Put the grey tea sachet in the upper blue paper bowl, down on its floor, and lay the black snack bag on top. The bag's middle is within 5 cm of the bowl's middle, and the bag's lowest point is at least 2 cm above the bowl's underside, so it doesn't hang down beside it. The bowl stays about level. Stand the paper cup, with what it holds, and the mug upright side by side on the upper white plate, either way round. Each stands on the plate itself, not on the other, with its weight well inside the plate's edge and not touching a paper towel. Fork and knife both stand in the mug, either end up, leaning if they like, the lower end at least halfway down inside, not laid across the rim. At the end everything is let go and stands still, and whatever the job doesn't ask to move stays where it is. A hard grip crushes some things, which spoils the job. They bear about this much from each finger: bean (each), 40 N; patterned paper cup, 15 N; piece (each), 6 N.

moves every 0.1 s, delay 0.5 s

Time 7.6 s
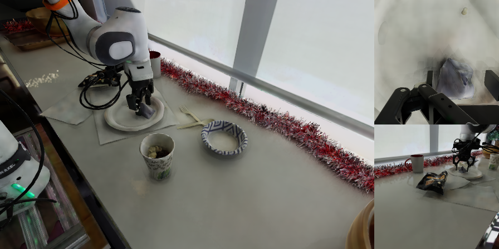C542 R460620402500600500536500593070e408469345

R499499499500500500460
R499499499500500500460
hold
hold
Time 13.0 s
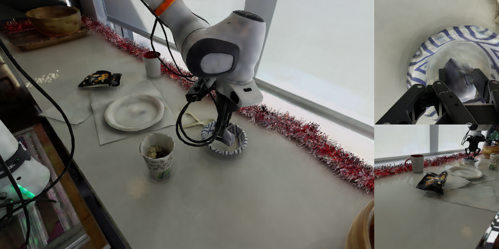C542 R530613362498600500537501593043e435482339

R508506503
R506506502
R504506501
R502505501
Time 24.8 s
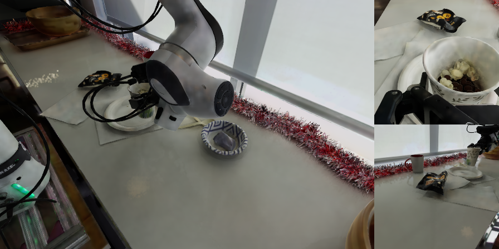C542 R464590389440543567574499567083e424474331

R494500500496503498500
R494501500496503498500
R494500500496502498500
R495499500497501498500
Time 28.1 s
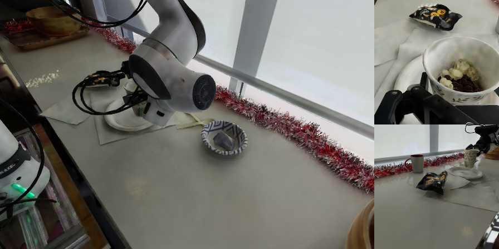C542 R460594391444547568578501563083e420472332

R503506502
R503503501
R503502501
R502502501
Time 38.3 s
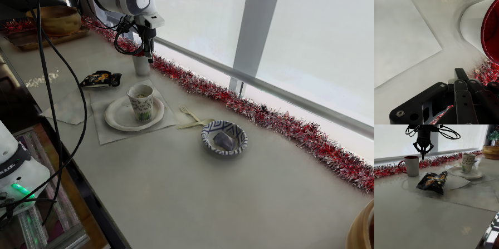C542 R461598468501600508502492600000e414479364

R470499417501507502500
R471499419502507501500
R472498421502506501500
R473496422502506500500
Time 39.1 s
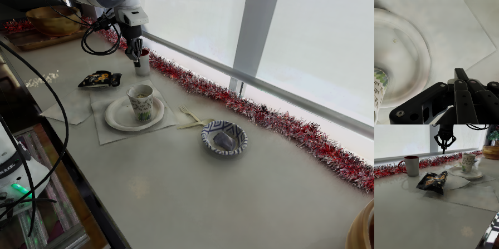C542 R452590433501600505515495599000e395466342

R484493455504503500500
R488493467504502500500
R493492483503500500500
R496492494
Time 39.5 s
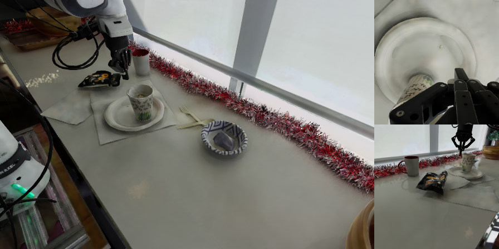C542 R444591407501600504525496597000e380464326

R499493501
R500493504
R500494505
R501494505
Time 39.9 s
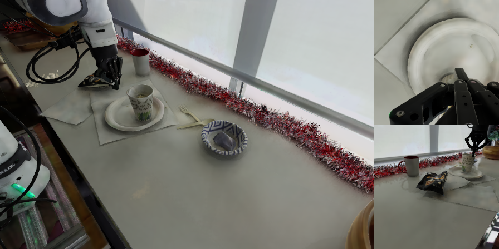C542 R440591394503600505529495596000e370465316

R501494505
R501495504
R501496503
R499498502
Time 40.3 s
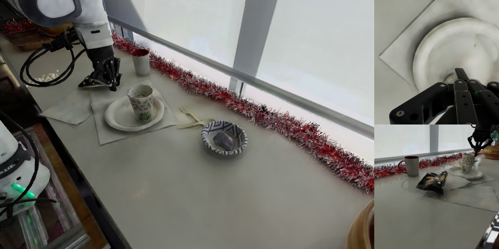C542 R439591393503600506529494596000e367466314

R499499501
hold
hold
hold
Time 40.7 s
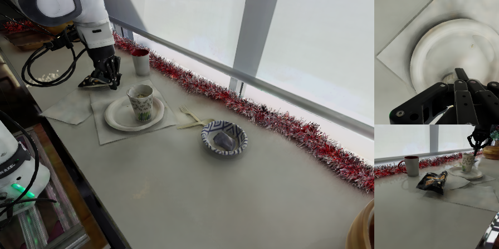C542 R440590394502600508528492596000e367466314

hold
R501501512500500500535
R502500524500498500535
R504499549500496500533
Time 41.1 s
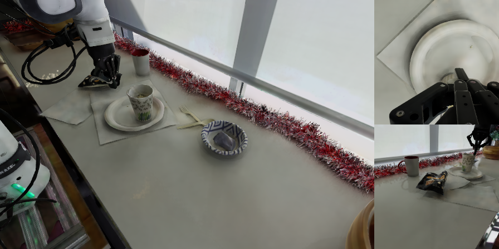C542 R440589394502600507527493596000e367466314

R506500570500495500524
R507501590500494501515
R508504603500493502506
R510506609499493502500
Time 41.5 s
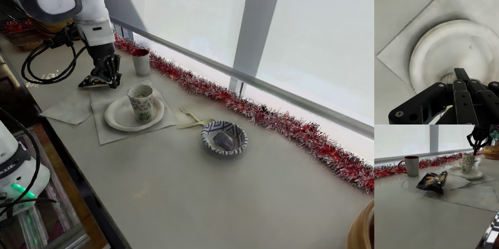C542 R440589395502600507526493596007e368466315

R513508610499492501500
R514509608498492501500
R514509606497493501500
R513509596497494500500
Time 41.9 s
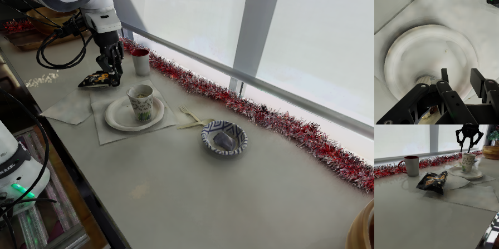C542 R440585412502600508519492598036e375464324

R513509587498495500500
R511510567498497500500
R510509551498498499500
R508509532497499498500
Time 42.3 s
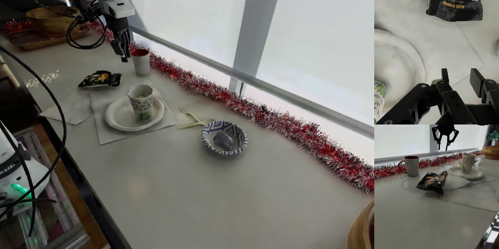C542 R442584442501600509509491599035e392465341

R506508518497500498500
R504508509497501497500
R503508504498502497500
R503508502498502497500
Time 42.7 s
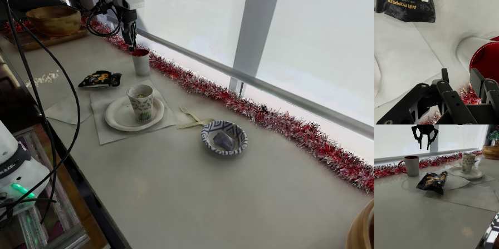C542 R444584467498600509502491600035e405472357

R502508501498502497500
R502508501498501498500
R502506501
R503503501
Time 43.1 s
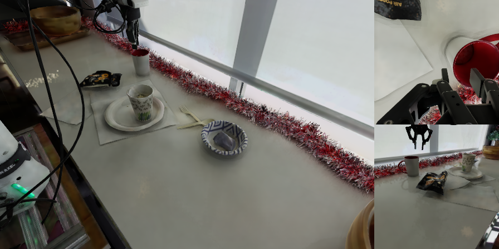C542 R444584472497600509501491600035e408475361

R503501500
hold
hold
hold
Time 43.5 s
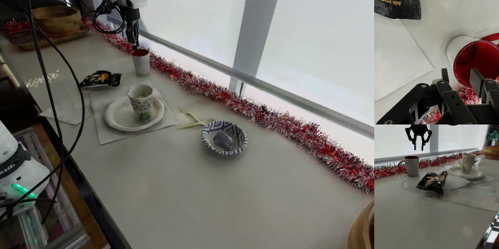C542 R444585472499600507501493600035e408475362

hold
hold
hold
hold
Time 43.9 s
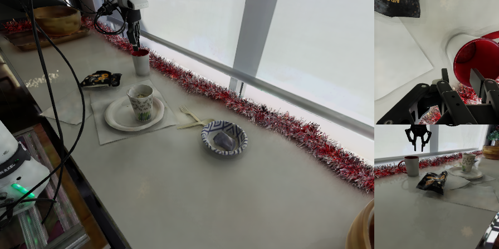C542 R445586472500600507502493600035e409476363

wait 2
R500512500
R500525501
R500537502
R500545504
R501543506
R501537506503501499500
R501523506503501498500
R501512505503501498500
R500504504503501498500
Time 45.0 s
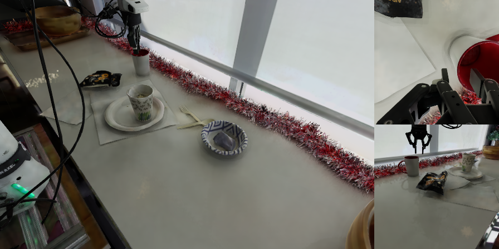C542 R445591471499600505501495600035e410477364

R500501504503501499500
R501501503503501499500
R501501503503501499500
R500502502
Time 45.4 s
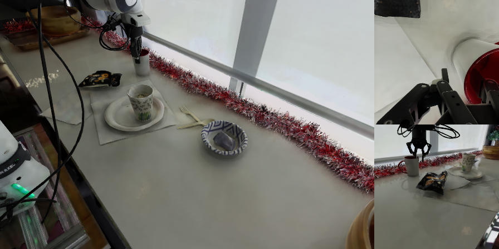C542 R445601472499600504501496600035e412481368

hold
hold
hold
hold
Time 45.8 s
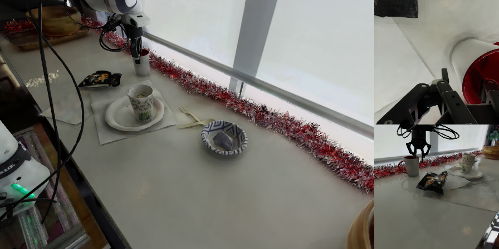C542 R445601473500600506501494600035e412481368

R501498499
R501498499
R501498499
R500498499
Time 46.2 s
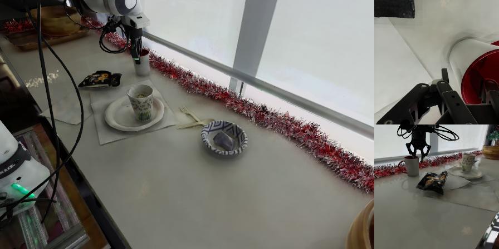C542 R445602473500600507502493600035e412481368

hold
hold
hold
hold
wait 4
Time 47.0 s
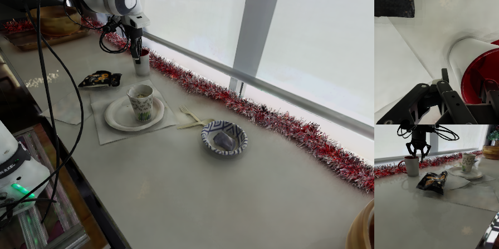C542 R445602473500600507502493600035e412481368

hold
R500500500500500500465
R500500500500500500465
R500500500500500500468
R500500500500500500477
R500500500500500500486
R500500500500500500495
R500500500500500500495
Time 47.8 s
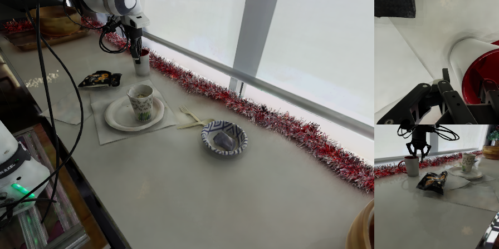C542 R445602473500600507502493600028e412481368

R500500500500500500495
hold
hold
hold
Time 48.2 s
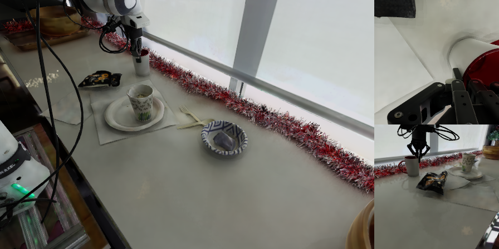C542 R445602473500600507502493600006e412480368

hold
R500489499
R500478499
R499464485500502500495
R498451472
R495456450500505501495
R491467433500507502495
R488480420500507502495
R487489415501506502495
R488492416502506501495
R490492419504506500495
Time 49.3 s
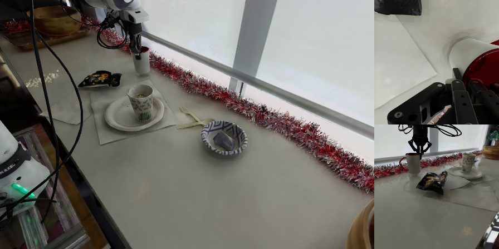C542 R446596469502600507503493600006e409477364

R491490421505506499495
R492489422505506499495
R493488424505506499495
R493488425505505498495
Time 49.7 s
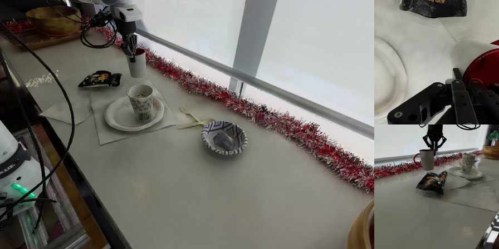C542 R444592447501600503512497599006e400469350

R494488433506505498495
R495487441506504498495
R497487457506503498495
R499486470506502498495
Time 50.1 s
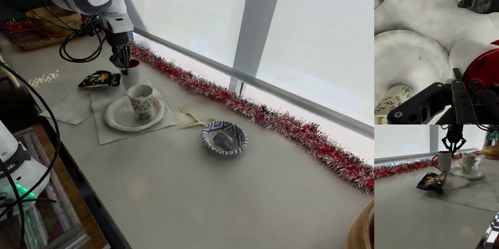C542 R442593422500600502520498598006e388464335

R501486486505500498495
R502486498505499499495
R504487505505498499495
R505488509504498500495
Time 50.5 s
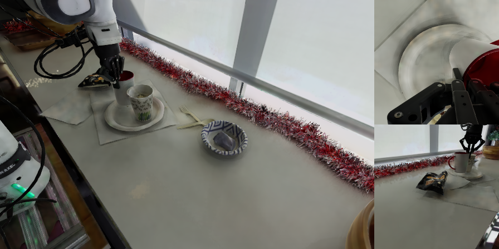C542 R440593399500600502527498596006e376464322

R505488510504498500495
R506488510504498500495
R506489509504498500495
R505491507
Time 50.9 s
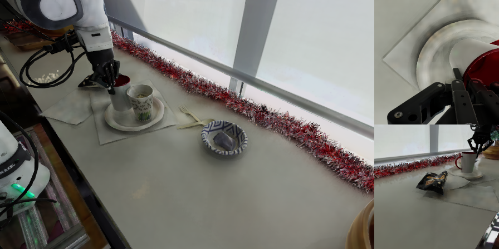C542 R438593391502600503529497596006e369465315

R503494505
R501498502
hold
hold
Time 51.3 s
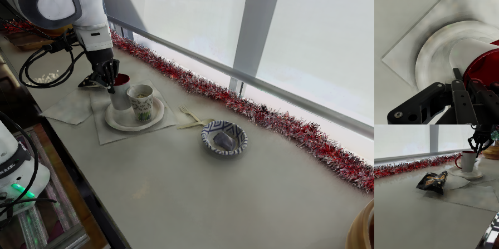C542 R439592392502600505528495596006e368466314

R499502499
R499502499
R499502499
R499502499
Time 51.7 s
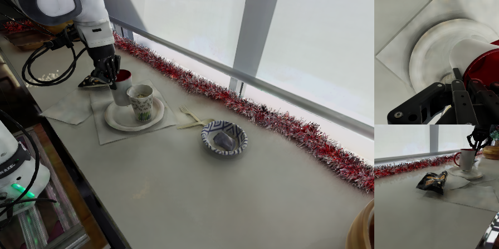C542 R440590394503600508527492596006e367466314

hold
hold
hold
hold
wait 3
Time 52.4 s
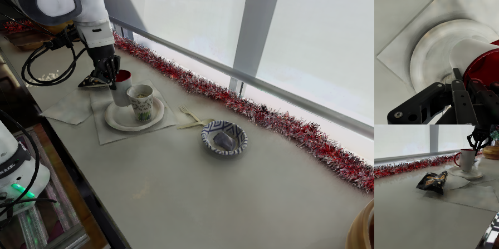C542 R440590394502600507527492596006e367466314

hold
R501507502
R501515504
R502521504
R502526504
R502525504
R501522503
R500519502
R500516502
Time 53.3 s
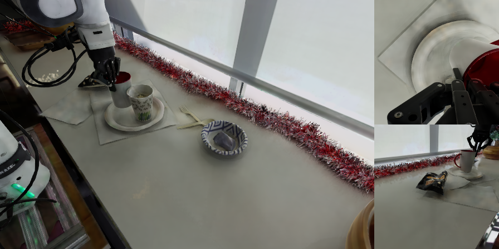C542 R439592393501600506527494596006e369465315

R499512501
R499508501
R499505500
R498505500
